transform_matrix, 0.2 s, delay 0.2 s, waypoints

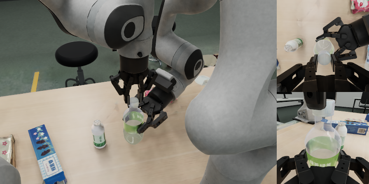R 287 -93 72, -47 82 -33, 87 50 0, 58. L 286 -94 181, 1 2 -100, 7 -100 -2, 28. Camera -247 22 629, 76 -19 -62, -24 -97 0
right matrix: -0.167 0.868 -0.468 0.287 0.283 0.497 0.820 -0.093 0.944 0.004 -0.329 0.072; gripper: 0.058
left matrix: 0.998 0.068 0.006 0.286 0.068 -0.998 0.020 -0.094 0.007 -0.020 -1.000 0.181; gripper: 0.028

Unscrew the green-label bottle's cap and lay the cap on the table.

right matrix: -0.171 0.863 -0.475 0.286 0.293 0.505 0.812 -0.092 0.941 0.000 -0.339 0.071; gripper: 0.018
left matrix: 0.993 0.116 0.002 0.285 0.116 -0.993 0.003 -0.093 0.002 -0.002 -1.000 0.195; gripper: 0.000
